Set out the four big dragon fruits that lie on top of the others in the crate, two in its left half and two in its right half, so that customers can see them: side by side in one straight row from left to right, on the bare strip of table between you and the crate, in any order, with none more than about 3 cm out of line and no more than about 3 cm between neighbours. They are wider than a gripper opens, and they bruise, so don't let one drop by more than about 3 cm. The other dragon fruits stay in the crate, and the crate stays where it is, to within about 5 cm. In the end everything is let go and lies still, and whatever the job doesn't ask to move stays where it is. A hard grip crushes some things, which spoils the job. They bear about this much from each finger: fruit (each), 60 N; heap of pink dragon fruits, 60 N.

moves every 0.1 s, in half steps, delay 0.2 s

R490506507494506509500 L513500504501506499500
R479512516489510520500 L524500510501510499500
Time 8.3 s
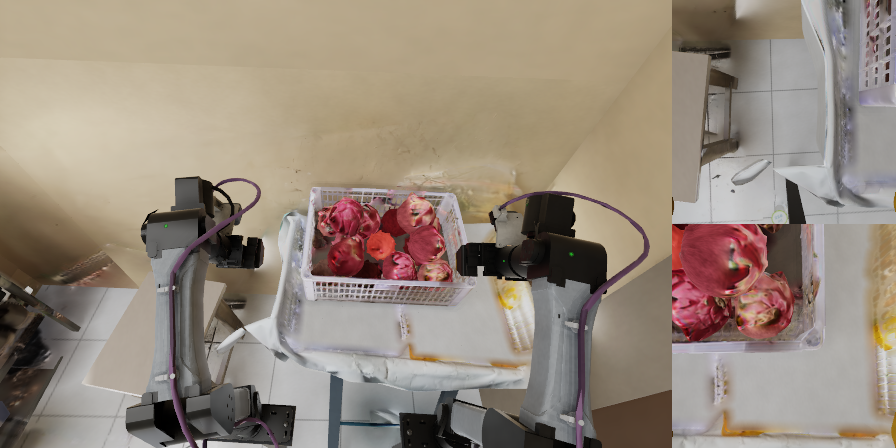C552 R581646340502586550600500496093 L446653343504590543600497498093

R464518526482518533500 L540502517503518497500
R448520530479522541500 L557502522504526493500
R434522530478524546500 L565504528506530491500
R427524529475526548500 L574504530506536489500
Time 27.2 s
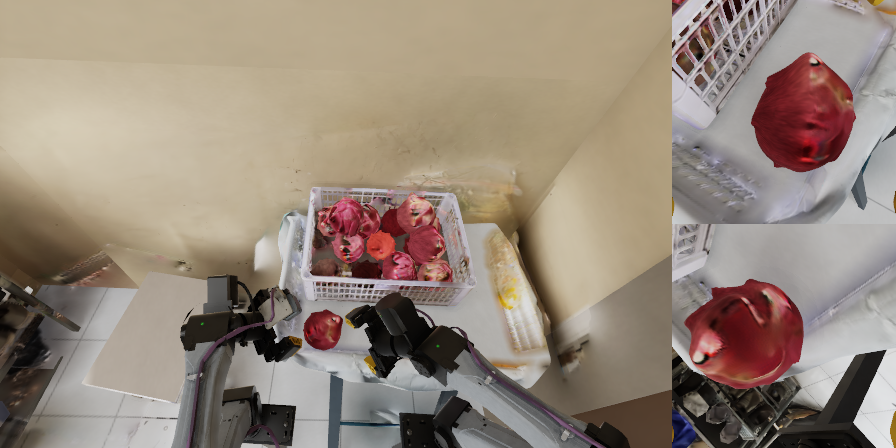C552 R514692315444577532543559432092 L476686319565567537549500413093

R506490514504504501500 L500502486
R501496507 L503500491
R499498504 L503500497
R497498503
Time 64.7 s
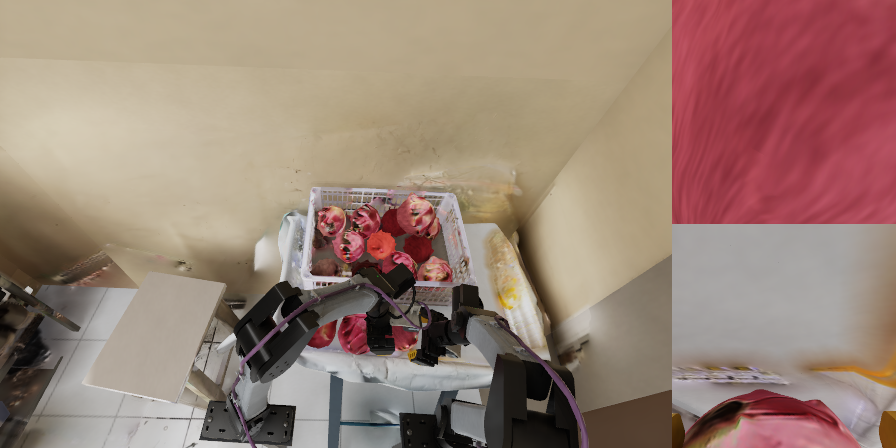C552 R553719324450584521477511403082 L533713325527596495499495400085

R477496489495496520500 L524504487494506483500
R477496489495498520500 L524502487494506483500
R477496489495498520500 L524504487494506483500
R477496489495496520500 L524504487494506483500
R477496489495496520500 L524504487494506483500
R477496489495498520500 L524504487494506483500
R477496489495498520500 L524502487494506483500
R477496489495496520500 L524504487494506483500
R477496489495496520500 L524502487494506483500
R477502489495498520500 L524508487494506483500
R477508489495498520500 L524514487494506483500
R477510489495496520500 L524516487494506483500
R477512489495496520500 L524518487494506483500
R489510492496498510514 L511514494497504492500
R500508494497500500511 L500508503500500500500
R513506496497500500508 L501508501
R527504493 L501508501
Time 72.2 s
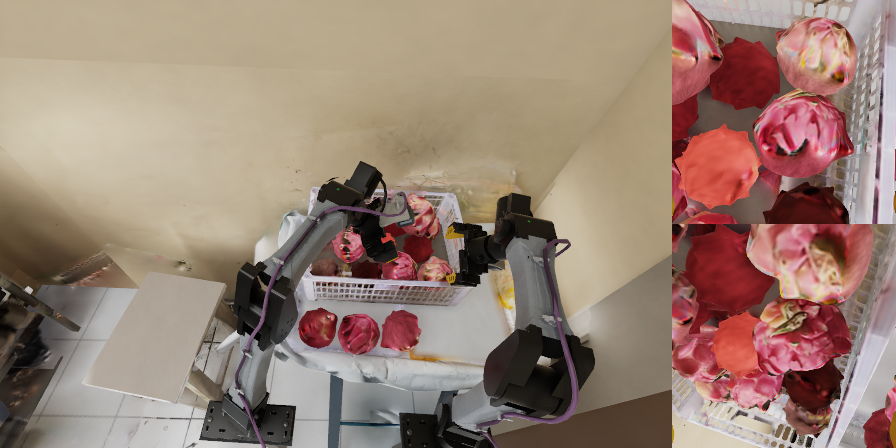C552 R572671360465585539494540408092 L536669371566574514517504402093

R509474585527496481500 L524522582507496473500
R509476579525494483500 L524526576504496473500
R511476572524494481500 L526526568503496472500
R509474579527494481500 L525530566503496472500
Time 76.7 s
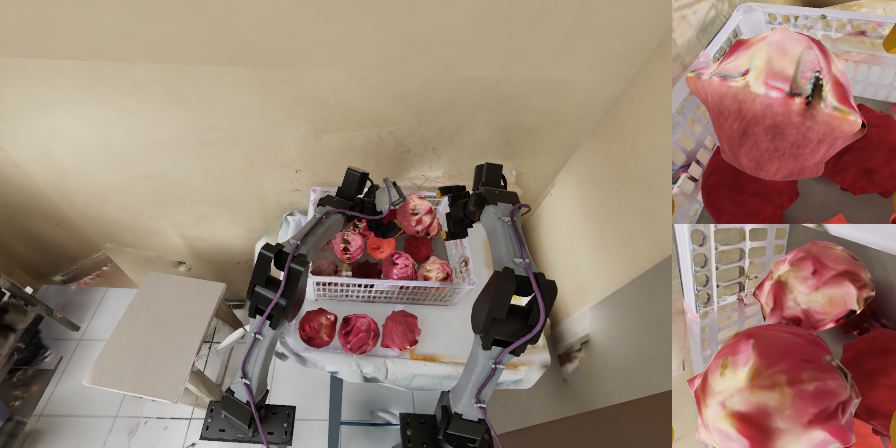C552 R577679401477579557513561422092 L545682399581549532532509406093

R495512531509494503500 L519556527511492511500
R495512531509494503500 L519554527511494511500
R495516528506494503500 L520558522509496511500
R493514524504494504500 L519556521507496510500
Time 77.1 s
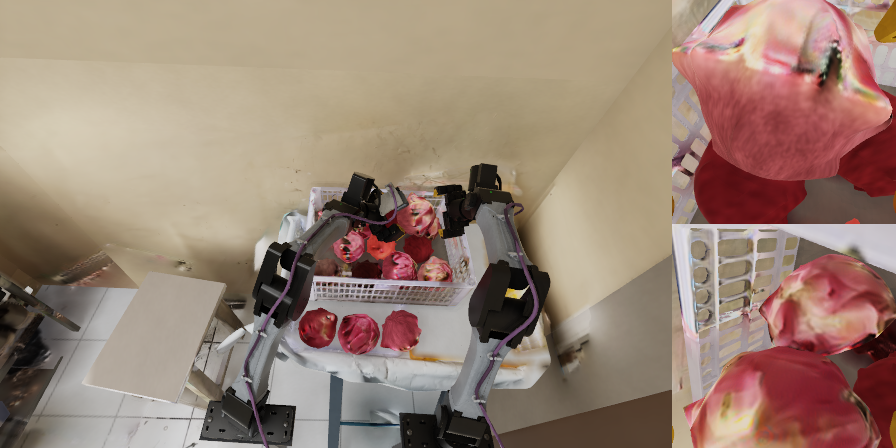C552 R577683405477578558515562423092 L547686401578551535534512407093

R493510524504494504500 L519550521507496510500
R492508520504494504500 L517540522510496510500
R492504514504494504500 L516532521510496507500
R487506510504494504500 L519528521511498506500
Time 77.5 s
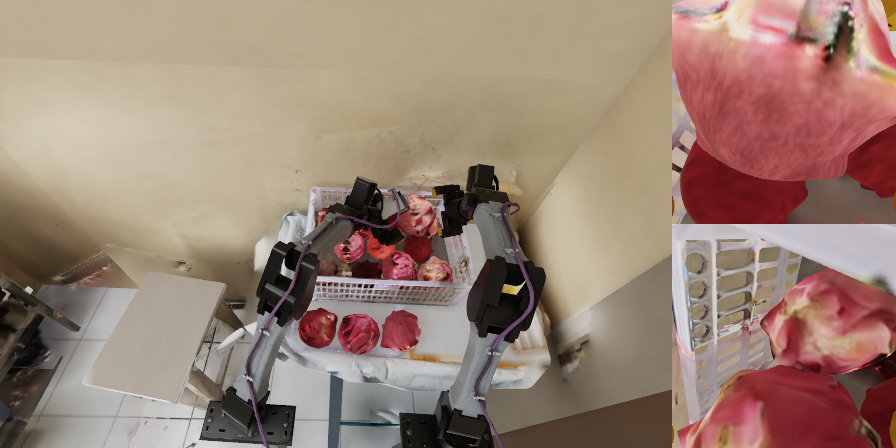C552 R578685408476578558515562423092 L547692401576554536535512407093

R485508507504494504500 L520524522511498506500
R485506507504496504500 L520524522510498504500
R486508503501496504500 L519524518509498506500
R490512502500496506500 L516522518509498506500
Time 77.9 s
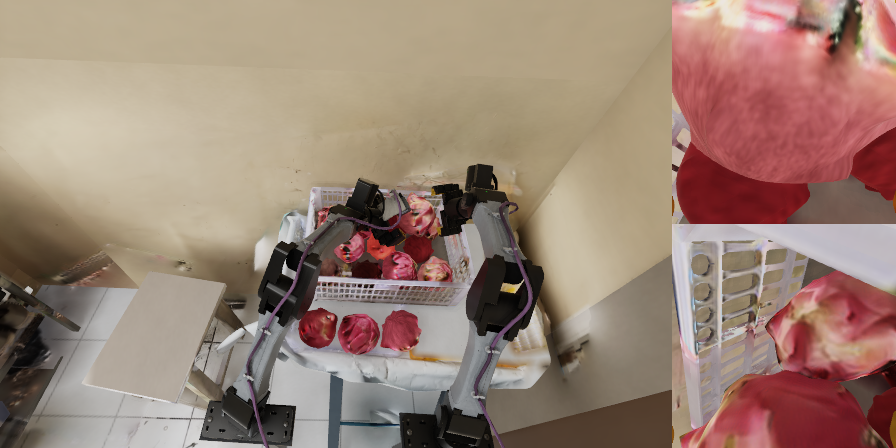C552 R577685409476577559516563424092 L548693402576554536535513407093

R493512499 L514518517510498504500
R493512499 L513518518510500504500
R493512499 L514518517509500503500
R494512497 L511518514507500504500
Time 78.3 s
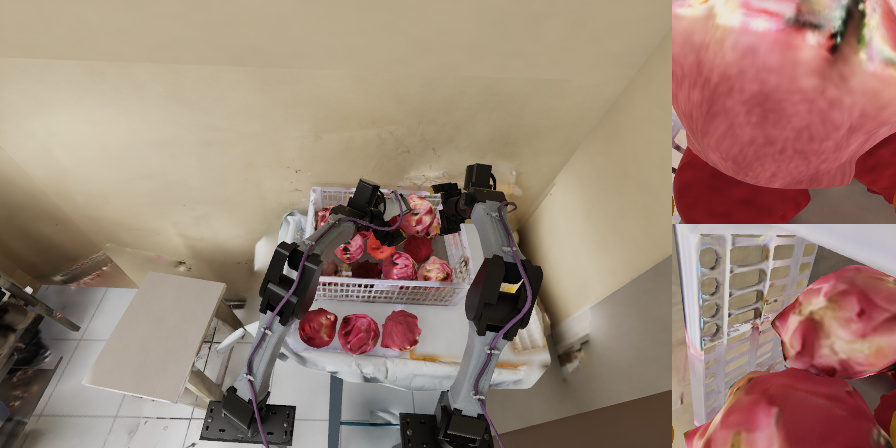C552 R576685409475577559517564425092 L549693402575554537536514408093

R497514497 L507512510
R499514496 L503502506
R500510497
R501506499 L497504503
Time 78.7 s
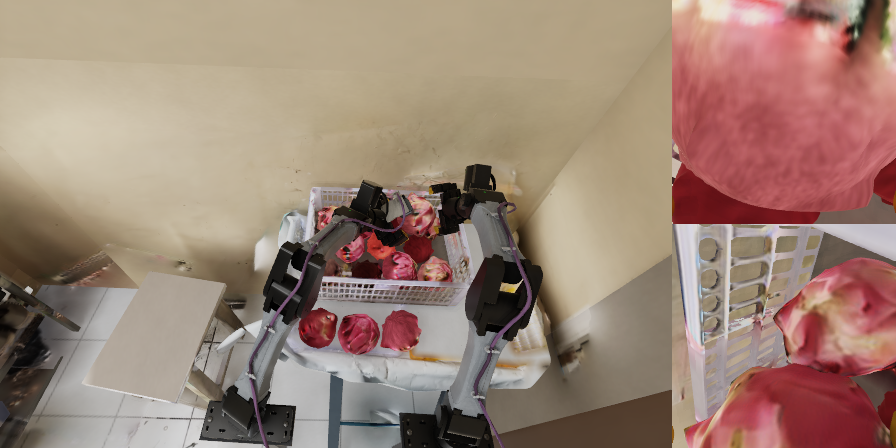C552 R575686410473576559516564425092 L550695404575554538535517408093

L499504501
L499504501
L497504500
L497504500
hold
L497504500
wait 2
R493502499 L504506501
R484504499 L510510504
R482506499 L516508507
R476500502 L517508505
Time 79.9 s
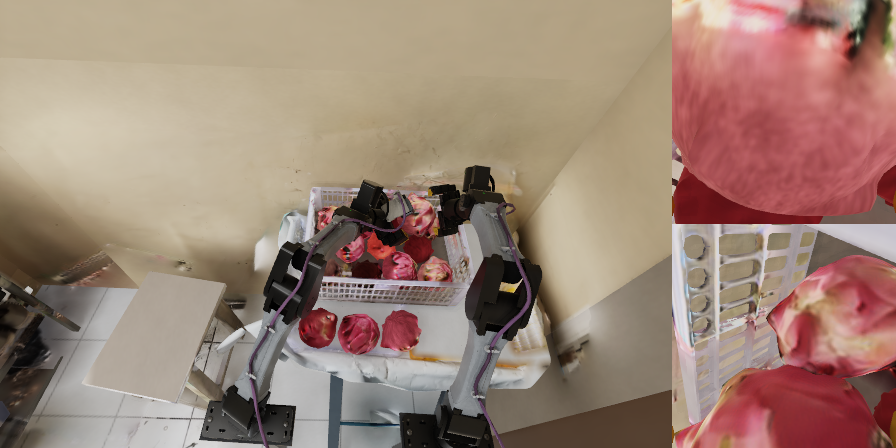C552 R575688409473577558516563424092 L551695404575554539535518408093

R477494503 L516508501
R479496499 L511506500
R479498493 L510500498497498500500
R476500488494500500500 L511494497499500499500
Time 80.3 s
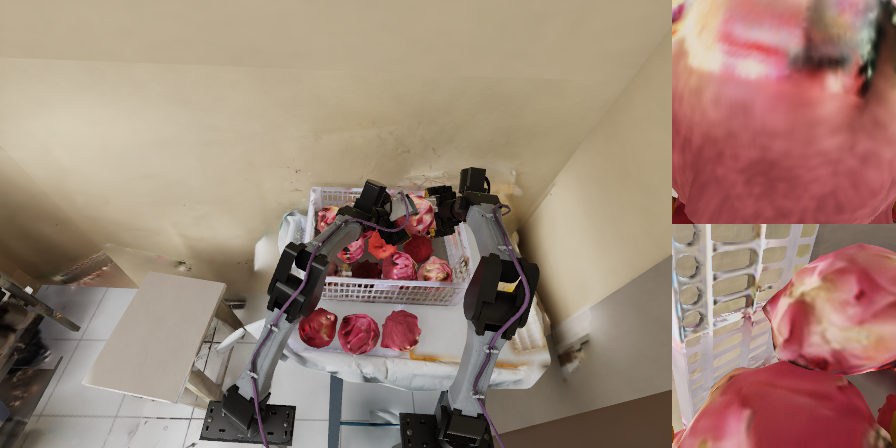C552 R573688410472576559517565426092 L553695405575553539534518408093

R477500483493500501500 L511492497
R474500480492498503500 L513490496500500497500
R474500480492498503500 L511490497
R476500479492498503500 L511490497
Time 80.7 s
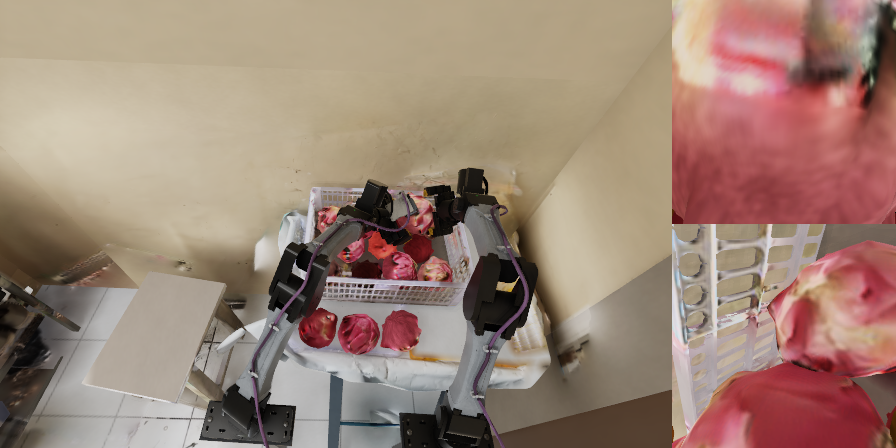C552 R572689411473575560516565426092 L554696405575553538534518408093

R476500479492498503495 L511490497500500497495
R476500479492498503495 L510490498500500497495
R476500479492498503494 L510490498500500497495
R473500479492496503494 L510488498503500497494
R474500480492496503495 L510488498503502497495
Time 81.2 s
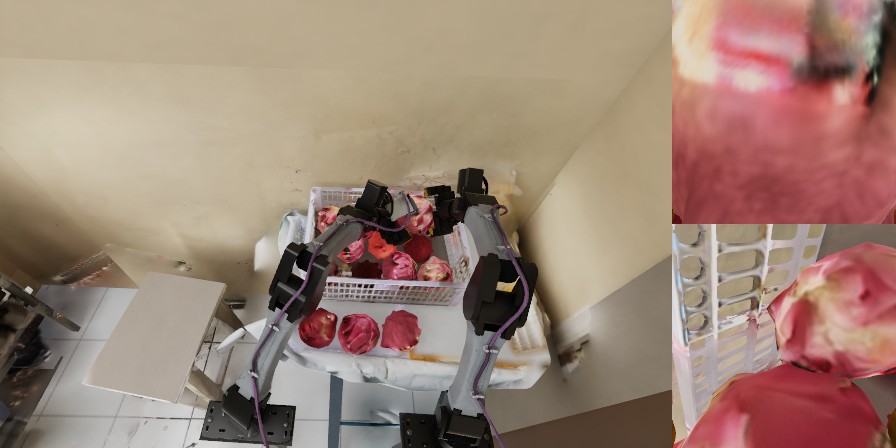C552 R573689411473575560516565426090 L554696405575554538535517408091

R473500479492494503494 L510488498504502496494
R474498480493494501495 L510486498504502496507
R476498482494494503495 L510486498504502496500
R473500482493494504507 L511482500506502497500
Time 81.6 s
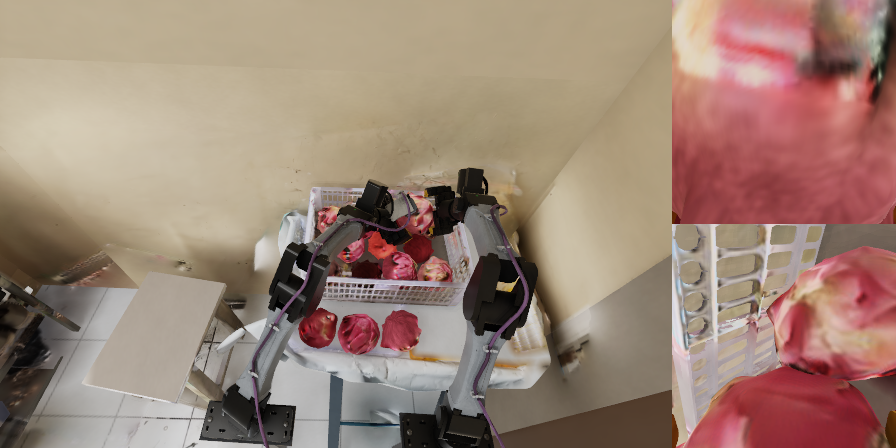C552 R573689411475575561515565426087 L554696405575554538535517408089

R473500482493494504500 L511476500506502497500
R473500482493494504500 L510476501506502497500
R474500483493494504500 L510476501506502497500
R474500483493494504500 L510476501507502496500
